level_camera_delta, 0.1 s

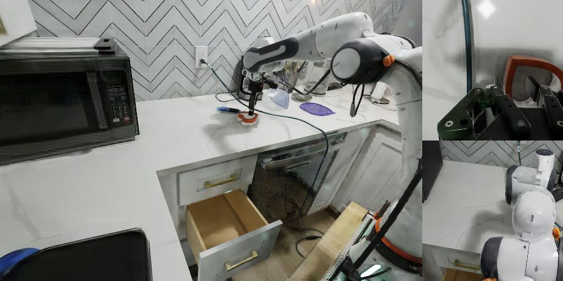R 238 430 978, 1 100 -2, -31 -2 -95, 44. Camera 477, 3 54 84, 100 -6 0

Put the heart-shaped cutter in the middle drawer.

R499512505502500500501
